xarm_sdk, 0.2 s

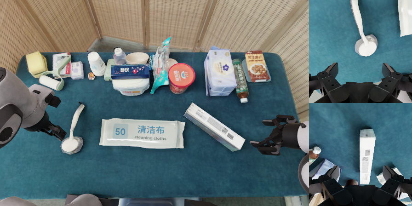R 351 -339 196, 22 35 -91, -85 53 -1, 85. L 264 390 175, -16 4 -99, -23 -97 0, 85. Camera 166 16 849, 36 3 -93, 12 -99 1
right.set_servo_cartesian([350.9, -339.2, 196.1, -179.7, 24.7, -121.6])
right.set_gripper_position(847)
left.set_servo_cartesian([264.1, 390.4, 175.3, -180.0, 9.4, -13.3])
left.set_gripper_position(848)

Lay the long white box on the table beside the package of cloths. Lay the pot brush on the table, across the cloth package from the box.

right.set_servo_cartesian([350.3, -337.3, 193.2, -179.6, 24.2, -121.4])
left.set_servo_cartesian([265.3, 389.1, 176.1, -180.1, 8.9, -13.4])
left.set_gripper_position(849)
